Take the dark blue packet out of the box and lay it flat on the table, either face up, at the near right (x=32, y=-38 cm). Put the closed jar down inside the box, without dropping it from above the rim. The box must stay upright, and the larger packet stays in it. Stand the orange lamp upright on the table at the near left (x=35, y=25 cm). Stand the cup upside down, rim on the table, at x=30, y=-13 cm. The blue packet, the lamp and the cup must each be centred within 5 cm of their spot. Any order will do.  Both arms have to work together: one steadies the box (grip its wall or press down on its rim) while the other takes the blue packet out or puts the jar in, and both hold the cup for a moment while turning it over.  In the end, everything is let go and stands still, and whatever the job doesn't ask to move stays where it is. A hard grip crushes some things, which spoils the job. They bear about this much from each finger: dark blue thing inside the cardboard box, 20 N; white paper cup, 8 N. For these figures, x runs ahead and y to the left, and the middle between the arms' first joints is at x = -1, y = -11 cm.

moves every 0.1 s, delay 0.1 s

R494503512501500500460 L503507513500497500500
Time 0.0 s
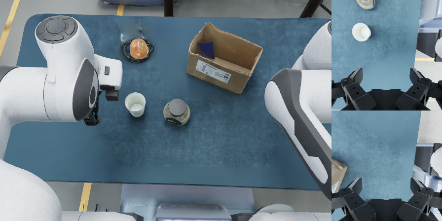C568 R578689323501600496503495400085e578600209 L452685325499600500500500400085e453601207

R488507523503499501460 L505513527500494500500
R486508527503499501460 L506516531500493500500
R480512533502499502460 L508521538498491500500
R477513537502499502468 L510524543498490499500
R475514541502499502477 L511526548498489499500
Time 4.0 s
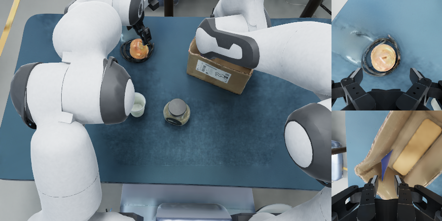C568 R537712401488596526512528405030e570603283 L469732415502600501567500426085e456622305

R493511511502500500500 L498515505498496502500
R494511511 L498515506499496502500
R495510510 L499513505499497502500
R495509508 L499510505499498502500
R496507507 L499508505
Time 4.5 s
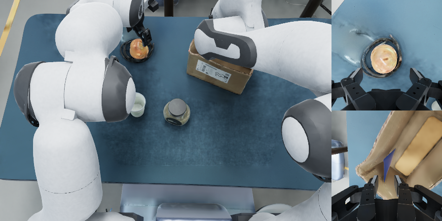C568 R536714403487595527511529405030e570604285 L469735416502600500570499428085e457624307

R496506507 L499506504
R496506506 L499506504
R496506506 L499506503
R497506505 L499506502
R498504504 L499505501
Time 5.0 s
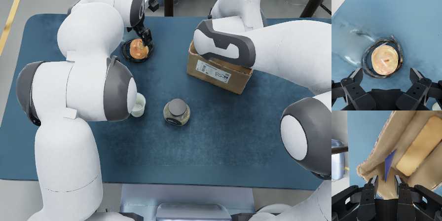C568 R535715404488595528512529405030e570605286 L469736417501600500570499429085e457625307

R499502502 L499502501
hold
L499498499
L499498498
L499498498
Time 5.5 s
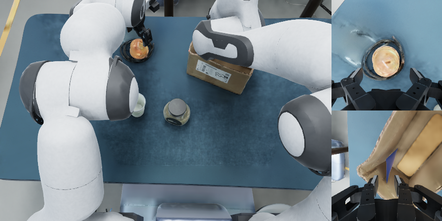C568 R535716405488595528512529405030e569606287 L469737417500600500570500429085e458626308

L500499498
L500499498
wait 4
R499514502500501500500 L499506499
R498528506500502500500 L499513499
R498531507 L499515499
R498542508 L498521500
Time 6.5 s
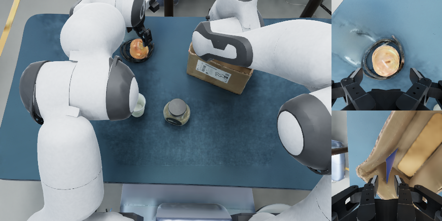C568 R534718405488595528511530405030e569607288 L469738417500600499570500429085e458627308

R499546509 L498524501
R500540510500502500500 L498522503
R501537509 L499521505
R501533509 L500519506
R502529509 L500517507503500500500
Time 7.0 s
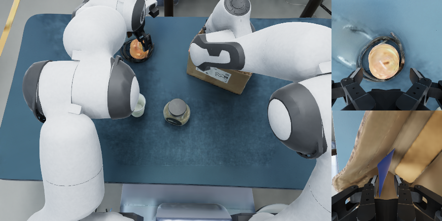C568 R533731405488595528509529405030e568612295 L468744415500600497571498429085e458629310

R502525508 L500515507503500500500
R502522507 L500514507503500500500
R502520505 L500513508503500499500
R501518505 L500512508503500499500
R501517504 L500512508503500499500
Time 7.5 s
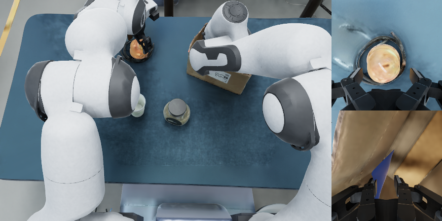C568 R534739406488595528509529405030e567615299 L468748415500600497570498429085e458630311

R501516504 L500512508504500499500
R501516504 L500512508504500499500
R502514504 L500511508503500500500
R502512504 L500509507
R502509504 L500507507
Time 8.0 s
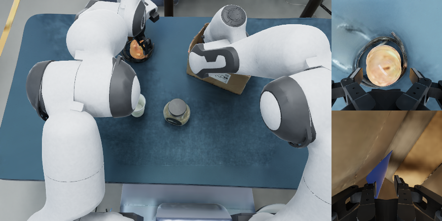C568 R533742406488595528509529405030e567617301 L468750415500600497570498429085e458631312

R502507505 L500505508503500500500
R502506505 L500505508503500499500
R502506505 L500505507
R501506504 L501504505
R500505502 L501503503
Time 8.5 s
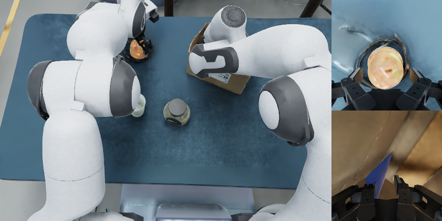C568 R534743406488595528509529405030e566618301 L468751416500600499571499429085e458632312

R500503501
hold
R501498501
R501497501
R501498500
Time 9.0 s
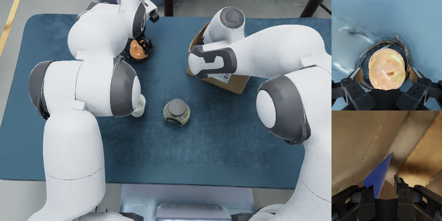C568 R534745407488595528509529405030e566619302 L468752417500600500571500429085e458633313

R501498500
hold
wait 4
R501499499500500500478 L500499499500500500460
R501499499500500500478 L500499499500500500460
R501499499500500500482 L500499499500500500460
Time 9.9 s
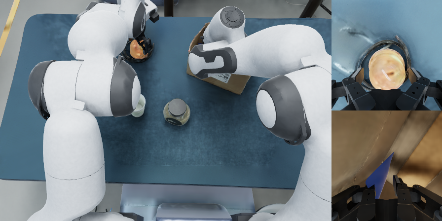C568 R534745407488595528509529405021e566619302 L468752417500600500571500429077e458633313

R500499499500499500492 L500499499500500500460
L500499498500500500460
L500500498500500500460
R501484498 L500482498500500500460
R503468497 L500465498
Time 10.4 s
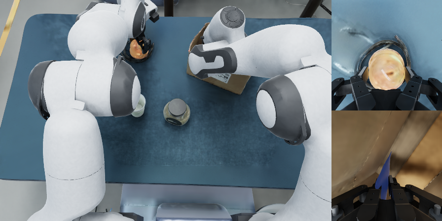C568 R534745407488595528509530405008e566618301 L468751418500600500571500429064e458632312

R505450496 L500443498
R507438492 L500426496
R510429488 L499426494
R511424484 L499433493
R510432483 L499456493
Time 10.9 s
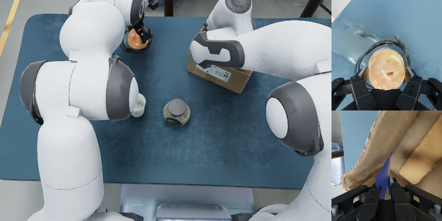C568 R535727409489594531508532406008e568611294 L468734419500600501571501429064e457626308

R508445482497499501500 L500478493
R505460482497499501500 L500493494
R502472483496498501500 L500500494
R500483485496498502500 L500500495
R499487487496498502500 L500499496
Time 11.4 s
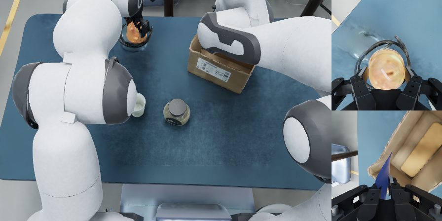C568 R539707407491594532508532406008e570604284 L468726418500600501571501429064e457622305

R499489489497498502500 L500498497
R498489489497498502500 L500498499
R498489490497498502500 L500497500
R498490489497498502500 L500497500
R498490490497498502500 L500497501
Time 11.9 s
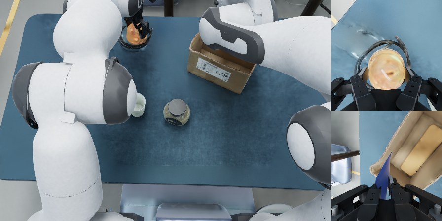C568 R540702407491594531508532406008e571602281 L468726417500600500571500429064e457622305

R498490490496498502500 L500497501
R497493490496498502500 L500497501
R496495491497498502500
R496497493497497502500
R495499493497497502500
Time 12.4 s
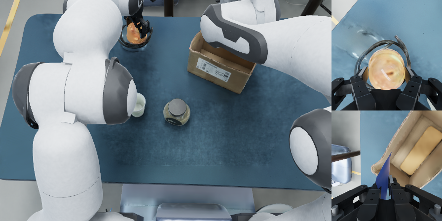C568 R540699406491595531508532406008e571601279 L468725417500600500571500429064e457622305

R496500493497498502500
R496500493497498502500
R497499494497498502500
R498499496
R499499498
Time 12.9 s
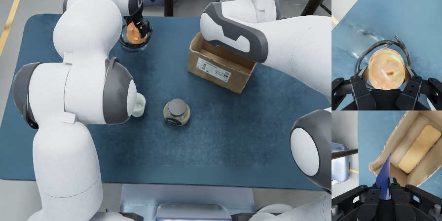C568 R540699404489595529509530405008e571601279 L468725417500600500571500429064e457622305

hold
hold
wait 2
R507501488503496502500 L494501488500499500490
R513501475506492503500 L488501477500498500490
R515501473506492503500 L488501475
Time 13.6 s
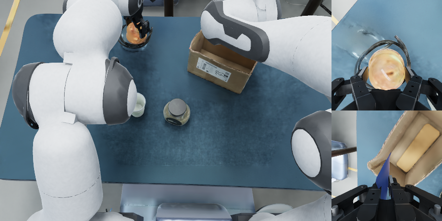C568 R539699403486595528511529405008e572600277 L468725417500600499571500429064e457621304

R520500464509491503500 L486499469501496500490
R522499459510490504500 L485498467502496499490
R523499456511489504500 L485499465503495499490
R526499452512489504500 L483499461503495499490
R527499450512489503500 L482499459503494499490
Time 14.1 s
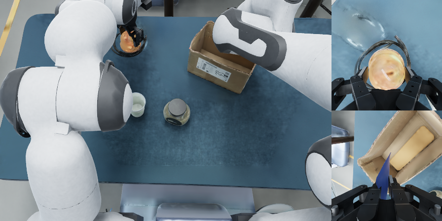C568 R545700392475591532521537410008e574596267 L462726407499600497573499432064e456615298

R527499451512489502500 L482499459503494499490
R529499451512489502500 L482499458503494499490
R530499451512489502500 L482499457503494499490
R530499453512490502500 L483499458503494499490
R527500451511489503500 L483499458503494499490
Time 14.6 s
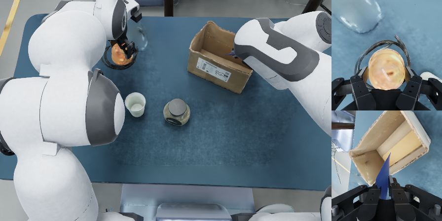C568 R553700376463585538532550419008e575593251 L455726393499600497576498435064e454608289

R525500449510488504500 L483499458504494500490
R522500450510488505500 L484499460504494500490
R521505450510487505500 L483498458504494500490
R520511451510487506500 L483498457503494500490
R517514454509487505500 L484498460503494500490
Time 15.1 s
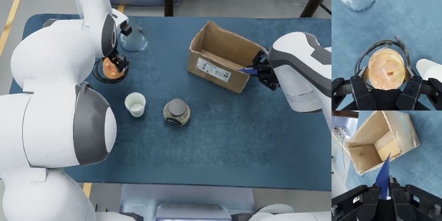C568 R563700361452577541541561432008e579593238 L449726380500600497580498440064e453602280

R515522458509487506500 L483499460504494500490
R514528461509487506500 L483500460504494500490
R512532465509488506500 L484500461504494500490
R513537467509488505500 L483502461504494500490
R512541469508488505500 L483503461504494500490
